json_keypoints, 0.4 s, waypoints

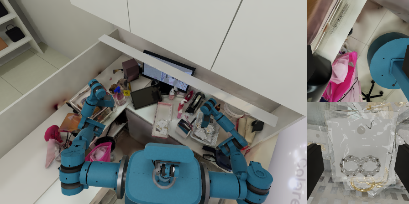R 499 -334 60, -5 -8 -100, -98 22 3, 59. L 470 405 230, 4 -3 -100, -2 -100 3, 72. Camera -110 48 1288, 53 2 -85, 8 -100 2
{"right": {"points": [505.3, -325.2, 180.0, 537.7, -342.7, 59.2, 461.2, -325.6, 61.7]}, "left": {"points": [465.3, 409.2, 350.1, 468.5, 359.5, 231.6, 470.6, 451.4, 228.9]}}

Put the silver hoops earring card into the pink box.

{"right": {"points": [505.8, -326.7, 178.1, 537.7, -344.4, 57.5, 462.7, -327.5, 59.7]}, "left": {"points": [465.5, 408.9, 350.1, 468.6, 359.3, 231.6, 470.8, 451.2, 228.9]}}
